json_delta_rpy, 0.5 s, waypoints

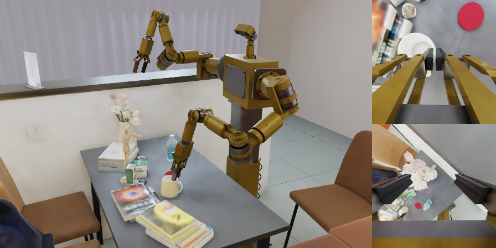R 488 -449 491, 32 -3 -95, -66 -73 -20, 91. L 464 217 82, 15 -27 -95, -87 -50 0, 5. Camera 936 1679 934, -32 -88 -34, -94 34 0

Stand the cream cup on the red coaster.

{"right": {"position": {"x": 0.0, "y": 0.0, "z": 0.2}, "rotation": {"roll": 0.0, "pitch": -0.1, "yaw": 0.0}}, "left": {"position": {"x": -0.5, "y": 0.2, "z": 35.5}, "rotation": {"roll": 0.1, "pitch": 0.0, "yaw": -0.2}, "grip": 0.00}}
